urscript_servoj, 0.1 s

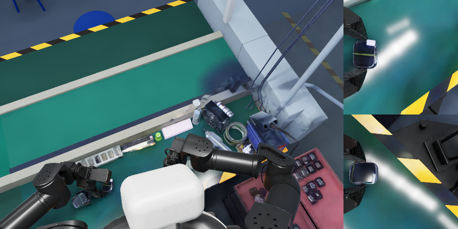R joints -51 -35 83 -111 28 9 83, 280 -40 24, -16 7 -98, 42 91 0, 44. L joints 12 67 -20 -126 -12 25 -64, 259 246 18, -7 -34 -94, -98 18 0, 56. Camera 25 -20 1227, 42 -2 -91, -5 -100 0
servoj([-0.8934, -0.6166, 1.4564, -1.9295, 0.4959, 0.1493, 1.4519]) # right
rq_move(134) # right
servoj([0.2085, 1.1663, -0.3568, -2.1964, -0.2120, 0.4408, -1.1142]) # left
rq_move(101) # left

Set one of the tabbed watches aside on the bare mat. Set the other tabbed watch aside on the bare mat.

servoj([-0.8924, -0.6160, 1.4579, -1.9271, 0.4970, 0.1486, 1.4491]) # right
rq_move(72) # right
servoj([0.2077, 1.1654, -0.3581, -2.1953, -0.2128, 0.4401, -1.1142]) # left
rq_move(41) # left
